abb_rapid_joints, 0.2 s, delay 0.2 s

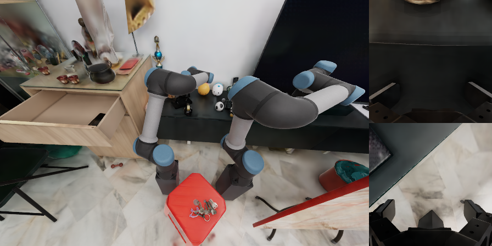R joints -238 -101 104 -94 -89 -17, 333 -531 755, 2 -1 -100, -66 -75 -1, 85. L joints -203 -56 73 68 -280 119, 562 203 589, 16 13 -98, 62 -78 0, 85. Camera -328 115 1277, 68 4 -73, 8 -100 1
T_ROB_R: MoveAbsJ [-238.3,-101.3,104.1,-94.0,-89.5,-17.0], vmax, fine, tool0;
T_ROB_R: g_MoveTo 85.0;
T_ROB_L: MoveAbsJ [-203.2,-56.3,73.2,67.8,-280.4,118.8], vmax, fine, tool0;
T_ROB_L: g_MoveTo 85.0;

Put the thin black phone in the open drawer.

T_ROB_L: MoveAbsJ [-202.6,-59.5,78.1,67.6,-281.5,109.0], vmax, fine, tool0;
